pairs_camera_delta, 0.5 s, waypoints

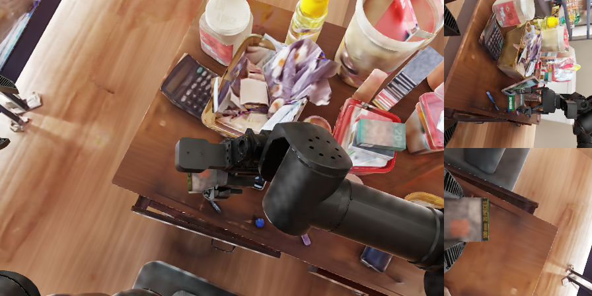R -27 61 753, -42 27 87, -4 -96 28, 49. L -372 -58 689, 94 11 32, -2 96 -28, 94. Camera 851, 0 -28 -96

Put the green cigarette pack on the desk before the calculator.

R: position x=-103 y=-33 z=+56 rotation rx=+0.0 ry=+1.4 rz=+4.7 grip=-3 | L: position x=+0 y=+0 z=+0
